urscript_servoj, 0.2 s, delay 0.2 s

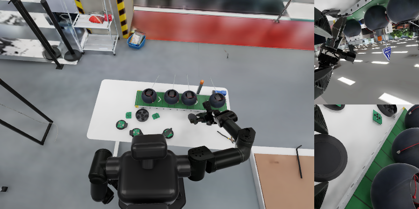R joints -59 -74 85 -86 -72 22 33, 455 -338 63, 33 58 -75, 59 -74 -31, 89. L joints 19 14 -39 -110 72 5 -17, 309 -155 199, 63 -76 16, -26 -1 97, 61. Camera -147 -27 1395, 48 -2 -88, -2 -100 1
servoj([-1.0227, -1.2886, 1.4809, -1.4941, -1.2598, 0.3908, 0.5768]) # right
rq_move(19) # right
servoj([0.3231, 0.2365, -0.6888, -1.9250, 1.2573, 0.0946, -0.2984]) # left
rq_move(91) # left

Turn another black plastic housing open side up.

servoj([-0.9089, -1.3585, 1.4609, -1.5368, -1.6735, 0.2829, 0.7630]) # right
rq_move(45) # right
servoj([0.2787, 0.2739, -0.7502, -1.9187, 1.2967, 0.0316, -0.2792]) # left
rq_move(94) # left
